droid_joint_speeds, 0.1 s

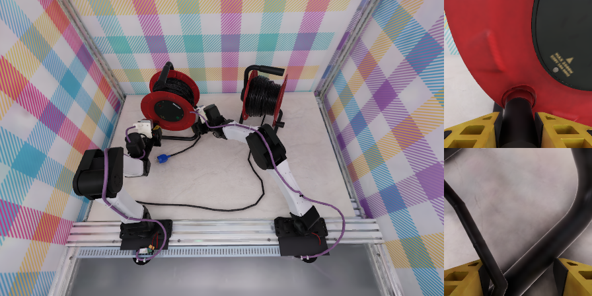R joints 38 146 109 -1 -10 5, 505 123 21, 51 61 -60, 67 -73 -17, 51. L joints 5 98 26 60 9 2, 425 315 115, 97 -7 -22, -8 -100 0, 27. Camera -124 -1 858, 50 0 -86, -1 -100 -1

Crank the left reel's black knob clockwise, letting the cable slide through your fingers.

[0.01, 0.00, -0.01, -0.01, -0.01, 0.00, 0.47, 0.19, -0.44, 0.24, -0.70, 0.05, 0.01, 0.86]
